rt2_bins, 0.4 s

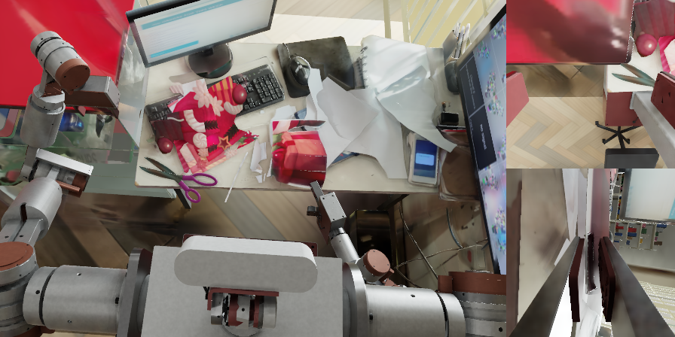R 359 -187 67, 90 34 -29, 27 11 96, 9. L 476 425 246, 2 0 -100, 0 -100 0, 84. Camera -1 -4 1236, 33 1 -94, 6 -100 2

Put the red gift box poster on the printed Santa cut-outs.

0 140 143 154 131 116 133 255 128 128 128 128 128 128 0
